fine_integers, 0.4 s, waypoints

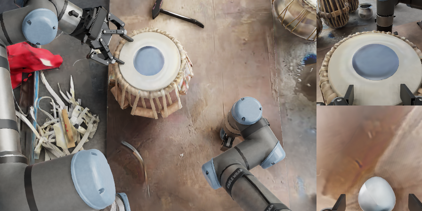R 397 -151 24, 0 0 -100, -98 17 0, 88. L 518 206 302, -10 -78 -62, -98 18 -6, 69. Camera 95 38 1368, 26 5 -97, 17 -98 0
39707,-15084,2384,20186,-24034,-49,8760,51827,20577,30183,14952,-18407,7869,6944

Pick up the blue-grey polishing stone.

39696,-15092,2303,20186,-24038,-47,4760,51838,20592,29999,14957,-18386,7870,6987
